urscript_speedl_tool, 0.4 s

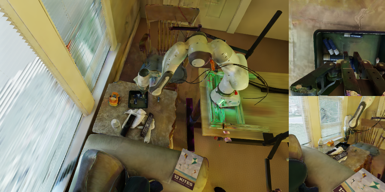R -10 1395 738, -2 100 1, -2 1 -100, 14. Camera 1494, 0 89 46, 100 0 0

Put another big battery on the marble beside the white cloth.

speedl(in_tool([0.002, -0.001, 0.004, -0.01, 0.00, -0.01]), a=5)
rq_move(255)
